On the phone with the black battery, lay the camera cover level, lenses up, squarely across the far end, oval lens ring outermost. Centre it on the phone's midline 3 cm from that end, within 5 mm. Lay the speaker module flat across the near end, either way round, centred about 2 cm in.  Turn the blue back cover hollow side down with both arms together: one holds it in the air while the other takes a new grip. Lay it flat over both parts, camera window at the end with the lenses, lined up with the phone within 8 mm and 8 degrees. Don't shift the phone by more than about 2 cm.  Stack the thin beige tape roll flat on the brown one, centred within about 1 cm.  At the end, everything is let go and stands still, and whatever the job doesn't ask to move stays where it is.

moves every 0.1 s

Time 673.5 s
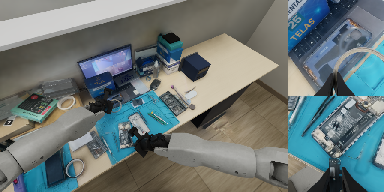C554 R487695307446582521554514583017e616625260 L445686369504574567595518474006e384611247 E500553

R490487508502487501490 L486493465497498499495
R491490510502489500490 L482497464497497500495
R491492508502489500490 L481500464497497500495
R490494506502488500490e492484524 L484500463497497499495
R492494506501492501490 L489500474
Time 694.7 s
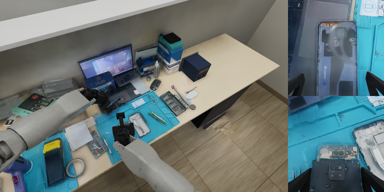C554 R470696334489576564599500517068e554650224 L449691373535587535563506422090e388604261 E500553

R500500503 L503507501
L503508501
L503506500
L503504499
L503504500
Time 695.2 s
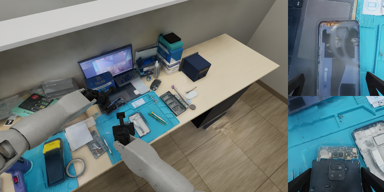C554 R470696335489576564599500517068e554650224 L449693373535587536563507422090e389605262 E500553

L503503500
L503502499
L503501499
L503501500
L503501500
L503501499
L502501499
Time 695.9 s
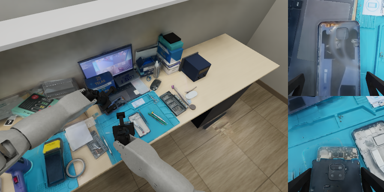C554 R470696335489576564599500517068e554650224 L449693374535587536563507422090e389605262 E500553

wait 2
L501502500
L501503499498500500500
L502505498497500501500
L502506499497500501500
L502503500
L501502501499500500500
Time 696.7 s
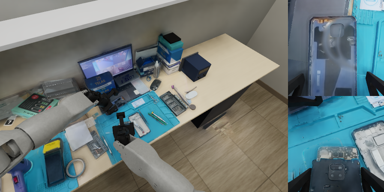C554 R470696335489576564599500517068e554650224 L450697372534588532562505422090e391606263 E500553

L500503500498500500500
L500503500
L501504500
L501504501
L500505501
